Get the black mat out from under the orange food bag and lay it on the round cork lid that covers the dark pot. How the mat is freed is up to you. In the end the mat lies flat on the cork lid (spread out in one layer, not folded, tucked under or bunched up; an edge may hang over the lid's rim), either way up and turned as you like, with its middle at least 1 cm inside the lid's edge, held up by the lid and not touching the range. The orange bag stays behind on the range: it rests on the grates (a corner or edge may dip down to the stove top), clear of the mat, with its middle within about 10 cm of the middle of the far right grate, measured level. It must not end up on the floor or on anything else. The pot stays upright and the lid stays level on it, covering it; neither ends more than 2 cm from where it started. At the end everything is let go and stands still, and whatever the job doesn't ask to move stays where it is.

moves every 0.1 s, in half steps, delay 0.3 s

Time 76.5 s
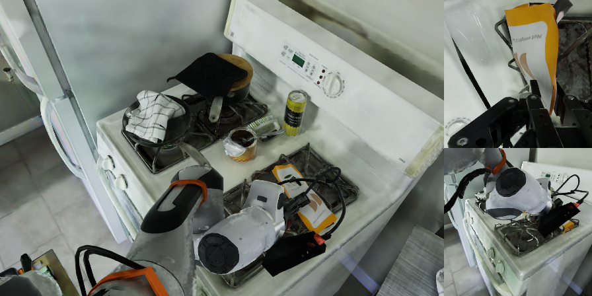C550 R545686365556555562434575494015e449601260

R515482500500502494490
R511490501
R506498500
R504502499
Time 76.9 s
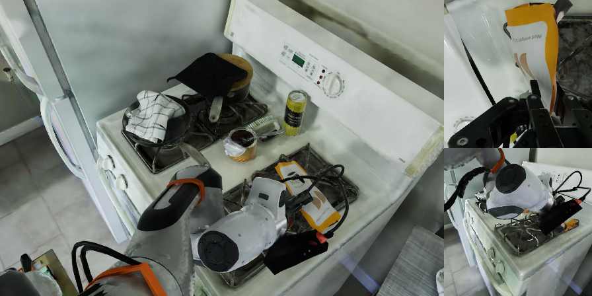C550 R547683365559553561436576496015e448600261

R502504501
R500504502
R501502504
R499502504
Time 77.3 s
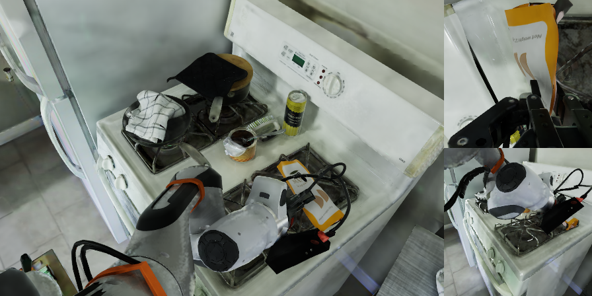C550 R548682364559552561436577496014e448600261

R501500504
hold
hold
hold
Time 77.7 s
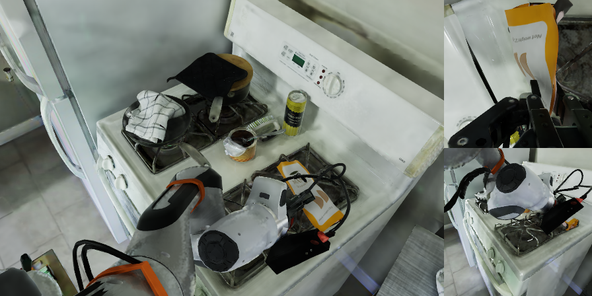C550 R548682364559552561436577496014e448600261

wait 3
R501500529495500497490
R504500555490500492490
R505500575485498489490
R505498583482500486490
R509492582480502485490
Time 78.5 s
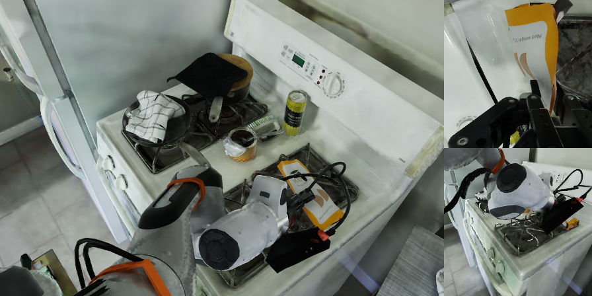C550 R548683367559552561437578495014e449600265

R513488575477502483490
R514484548482502486490
R516490537482502488490
R517498527485502489490e483490572
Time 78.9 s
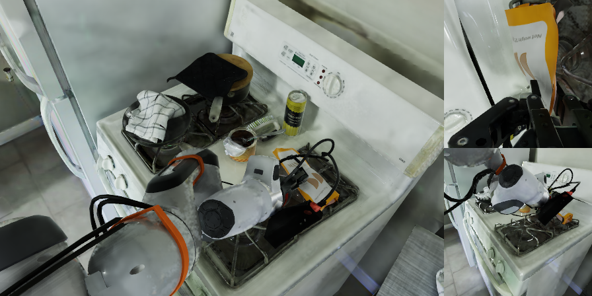C550 R548685382561553559442580488014e452599279

R515504517485502491490
R510510508490502494490
R508512500495504495490
R510508491497506497490
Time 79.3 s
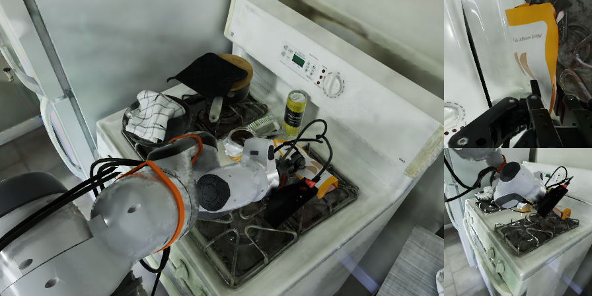C550 R549685390563554556446582482014e451597290

R510512489
R508516492
R506518492
R507522494
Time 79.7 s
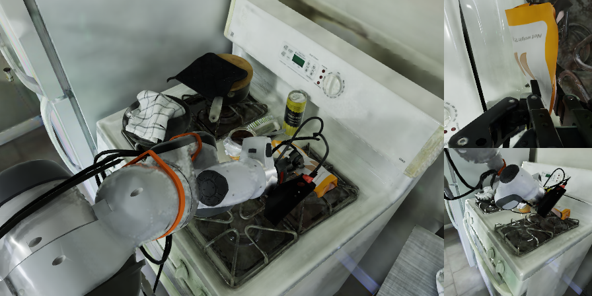C550 R549687390564554554447583480014e451598294

R507526494
R506530492
R506530492
R506528492
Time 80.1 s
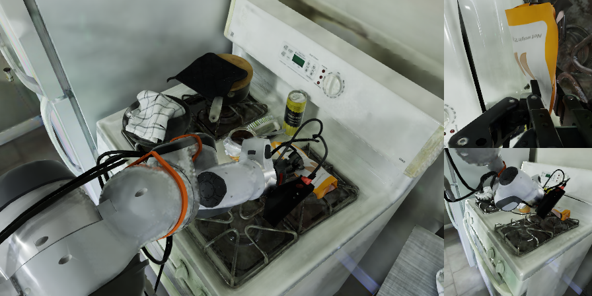C550 R549688390565553554448583481014e452599295

R506528492
R506526492
R504526493
R504526493
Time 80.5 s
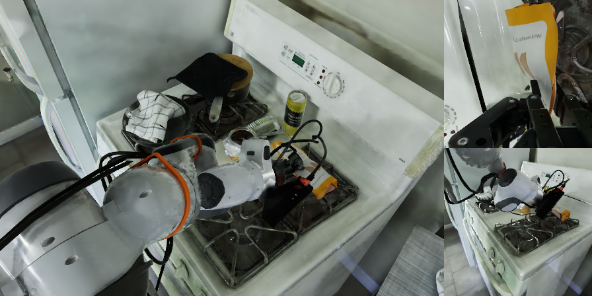C550 R549688390566552554448584483014e453600295

R502524491
R500524492
R500524492
R500524492
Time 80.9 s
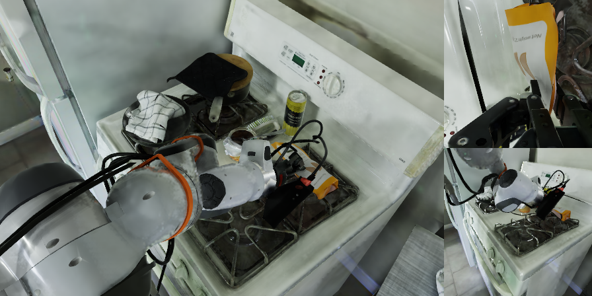C550 R550689391566552554449584482014e454600295

R500520492497500505535
R500518492497500505535
R500516492497500505533
R499504494499500502525
R489484490499500502516
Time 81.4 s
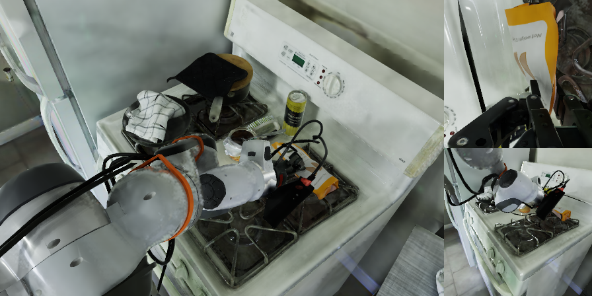C550 R550690390566553554448584482023e454601295

R480470485500500500508
R469460477
R461454469e440448482
R453450462e427440481
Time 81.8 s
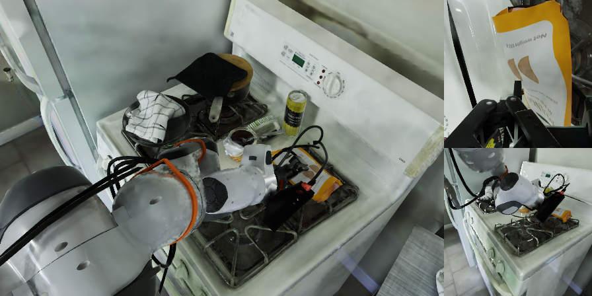C550 R550692389566554553447583482049e455601294

R448452459
R443450455
R440448451
R442438442490498511500
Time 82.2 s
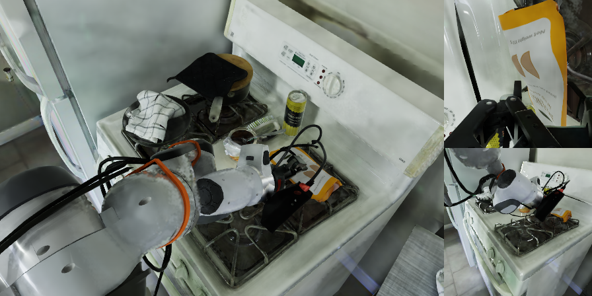C550 R547688387566552554448584483049e451598292

R442432432484498518500
R444426419475500525500
R449452420471504524500e335432492
R450478424469504524500e356448501
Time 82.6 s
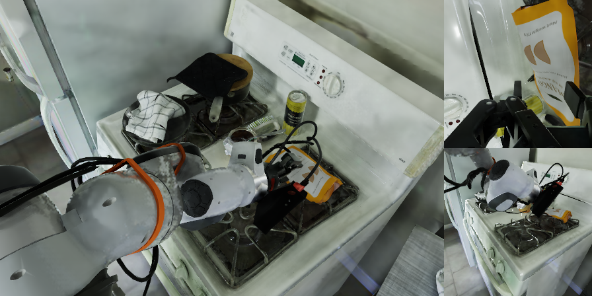C550 R542677383564552557447583484049e441591287

R452502434470504522500e383462509
R454506431470504526500e390470499
R457512435470504526500e406476497
R452500425467504531500e405482477
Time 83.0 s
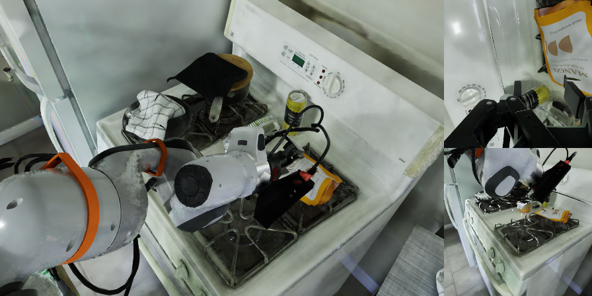C550 R540663377561556555444580481049e426584282

R459514436472504528500e427488481
R466522447477504524500e449492486
R470534462482504519500
R472552478487504516500
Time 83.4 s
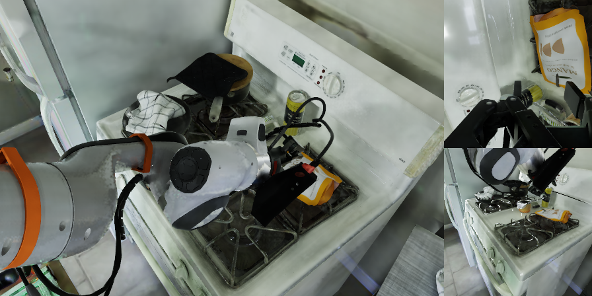C550 R537657371558565550439575474049e416581279

R472566488487504516500
R475574490487504516500
R475574490488504518500
R483564490491504513500
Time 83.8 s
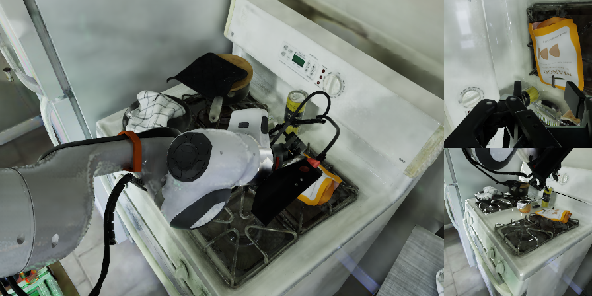C550 R536652368557566548438573473049e411581276

R492544494494502508500
R497524497
R500508500
hold
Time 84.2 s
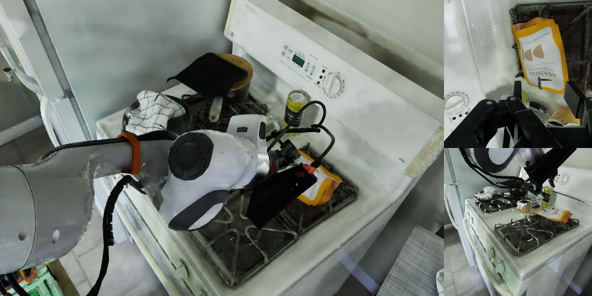C550 R533661367553572545433568470049e411580278

R500494500
R500494500
R500494500
R500494500
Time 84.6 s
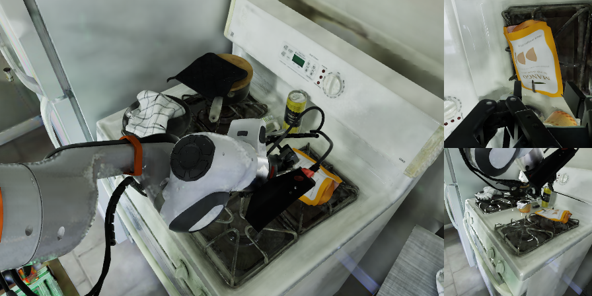C550 R533663367552573544432567470049e411580279

R500494500
R500494500
R500494500
R500494500
R500496500
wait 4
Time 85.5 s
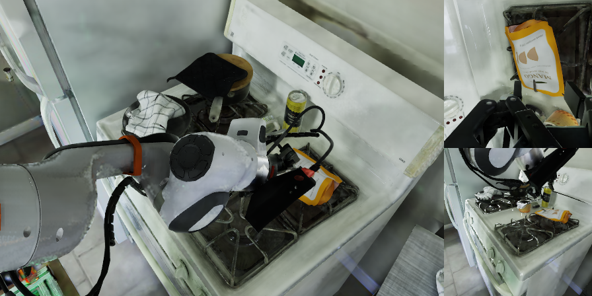C550 R533662367553573544432567470049e411580278

hold
hold
hold
hold
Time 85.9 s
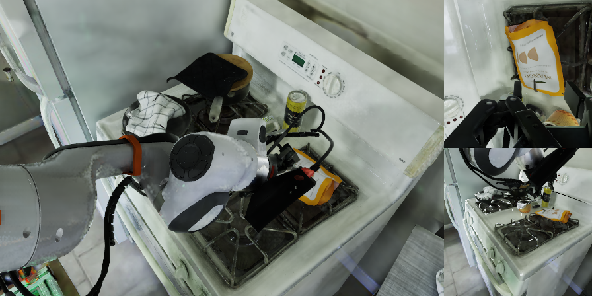C550 R533662367553573544432567470049e411580278

hold
hold
hold
hold
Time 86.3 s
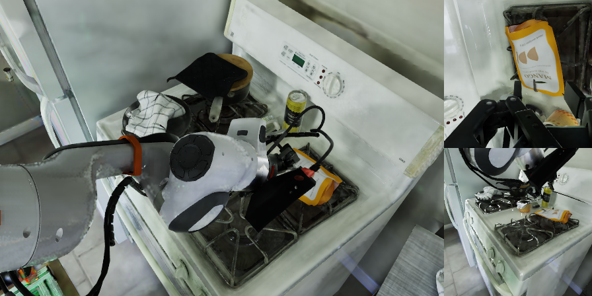C550 R533662367553573544432567470049e411580278

hold
hold
hold
hold
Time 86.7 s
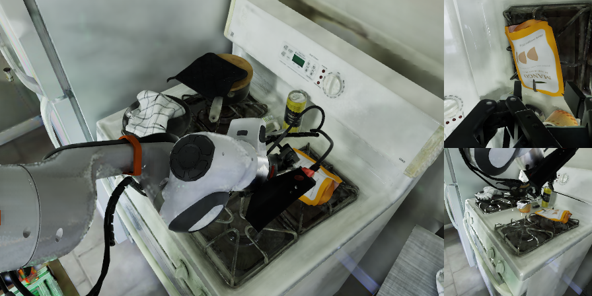C550 R533662367553573544432567470049e411580278

done
